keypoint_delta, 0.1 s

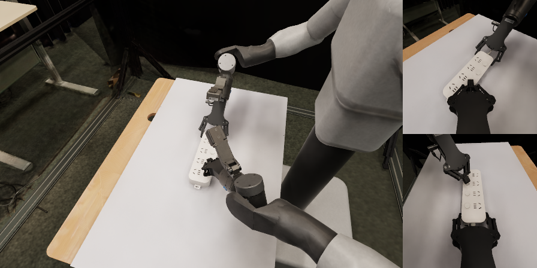R 40 653 521, -21 64 -74, -96 0 27, 67. L 26 632 406, -32 61 73, 91 -1 41, 0. Camera 693, 0 77 63, 100 0 0

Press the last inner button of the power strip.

R500500500491500503509500498 L498478501499502499499502499
